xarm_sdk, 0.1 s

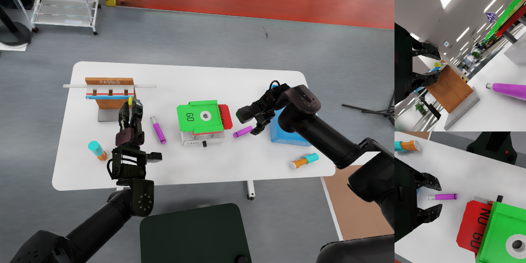R 498 -223 62, 0 0 -100, 95 31 0, 47. L 582 253 188, 100 -5 0, 4 71 -70, 35. Camera 176 188 850, 37 -21 -91, -16 -97 16
right.set_servo_cartesian([498.2, -223.3, 62.2, -179.9, -0.2, 108.0])
right.set_gripper_position(423)
left.set_servo_cartesian([582.4, 253.0, 188.1, -89.7, 45.4, -92.9])
left.set_gripper_position(313)

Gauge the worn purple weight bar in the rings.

right.set_gripper_position(431)
left.set_servo_cartesian([582.4, 253.1, 188.0, -89.8, 45.4, -92.9])
left.set_gripper_position(280)
